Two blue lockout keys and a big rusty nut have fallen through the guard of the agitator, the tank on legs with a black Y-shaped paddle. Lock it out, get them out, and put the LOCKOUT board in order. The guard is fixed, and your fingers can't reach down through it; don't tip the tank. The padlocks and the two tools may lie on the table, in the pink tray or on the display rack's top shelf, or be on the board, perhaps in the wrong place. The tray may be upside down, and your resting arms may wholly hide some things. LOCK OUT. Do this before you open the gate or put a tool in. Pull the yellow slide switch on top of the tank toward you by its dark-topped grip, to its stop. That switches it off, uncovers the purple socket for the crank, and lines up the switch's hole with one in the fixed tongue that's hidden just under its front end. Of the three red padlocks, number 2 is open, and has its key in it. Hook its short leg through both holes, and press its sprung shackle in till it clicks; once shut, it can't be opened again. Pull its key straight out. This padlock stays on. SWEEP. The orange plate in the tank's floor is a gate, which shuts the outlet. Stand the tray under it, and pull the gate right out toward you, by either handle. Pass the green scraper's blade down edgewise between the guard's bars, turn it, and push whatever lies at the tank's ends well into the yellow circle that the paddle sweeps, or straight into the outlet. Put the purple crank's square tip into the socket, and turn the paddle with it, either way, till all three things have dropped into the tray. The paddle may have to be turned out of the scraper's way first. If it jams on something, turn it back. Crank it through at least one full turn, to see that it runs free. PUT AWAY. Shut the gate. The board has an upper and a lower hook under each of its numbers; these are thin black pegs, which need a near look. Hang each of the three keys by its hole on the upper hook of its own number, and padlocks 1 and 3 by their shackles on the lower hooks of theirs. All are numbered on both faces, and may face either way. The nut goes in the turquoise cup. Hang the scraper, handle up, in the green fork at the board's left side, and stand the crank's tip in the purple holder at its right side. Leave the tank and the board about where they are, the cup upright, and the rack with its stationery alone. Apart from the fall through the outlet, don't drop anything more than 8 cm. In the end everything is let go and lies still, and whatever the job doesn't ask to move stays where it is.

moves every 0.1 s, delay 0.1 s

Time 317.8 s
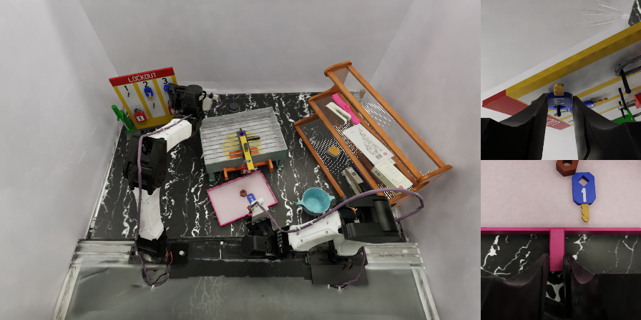C558 R505736330466550579591496541041 L428680445459520589474591467045

R498503497497498501500
R497504496497498501500
R497503495496498501500
R495503495496497501500
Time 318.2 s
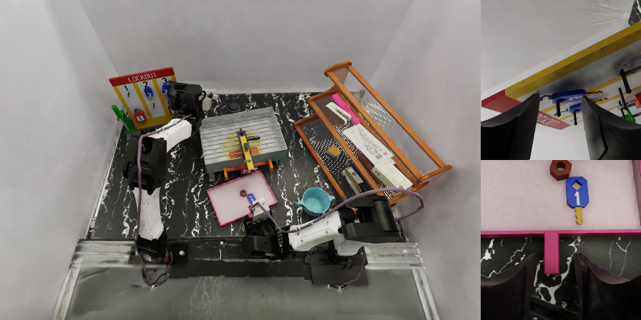C558 R505737330467550580591495541044 L428680445458520589474591467048

R495502495497498501500
R496502496497498501500
R497486497 L504502488
R498471499 L507504475
